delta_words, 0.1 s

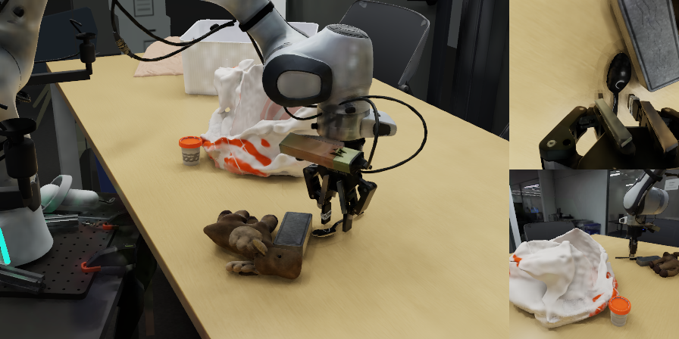R 148 573 1076, 0 100 0, -78 0 63, 41. Camera 591, 0 40 92, 100 0 0

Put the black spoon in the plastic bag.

R left 1 tipaway 0 close 3
